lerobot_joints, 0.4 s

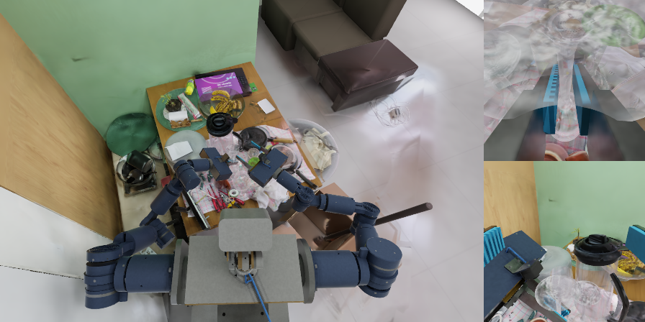R joints 145 -69 9 105 -27 -33 -97, 483 -29 374, 67 74 0, 74 -67 0, 92. L joints -115 -101 133 -100 -20 72 7, 518 22 217, 41 -69 -59, -86 -51 1, 11. Camera -85 18 1288, 49 -3 -87, -2 -100 2
{"right_j1.pos": 144.5, "right_j2.pos": -69.4, "right_j3.pos": 8.7, "right_j4.pos": 105.4, "right_j5.pos": -27.2, "right_j6.pos": -33.3, "right_j7.pos": -97.2, "right_grip.pos": 100, "left_j1.pos": -115.1, "left_j2.pos": -100.8, "left_j3.pos": 133.4, "left_j4.pos": -100.4, "left_j5.pos": -19.6, "left_j6.pos": 72.1, "left_j7.pos": 7.2, "left_grip.pos": 12}

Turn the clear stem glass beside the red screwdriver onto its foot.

{"right_j1.pos": 144.5, "right_j2.pos": -69.7, "right_j3.pos": 8.9, "right_j4.pos": 105.2, "right_j5.pos": -27.2, "right_j6.pos": -33.2, "right_j7.pos": -96.9, "right_grip.pos": 100, "left_j1.pos": -125.3, "left_j2.pos": -103.7, "left_j3.pos": 131.9, "left_j4.pos": -103.5, "left_j5.pos": -22.3, "left_j6.pos": 83.1, "left_j7.pos": 0.7, "left_grip.pos": 0}
